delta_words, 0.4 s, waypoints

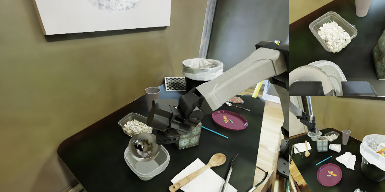R 42 419 406, -33 68 65, 94 17 30, 4. Camera 546, -1 46 89, 100 3 0

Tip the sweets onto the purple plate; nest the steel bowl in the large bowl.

R left 2 down 36 near 1 tipnear 1 ccw 1 tipright 1 close 4
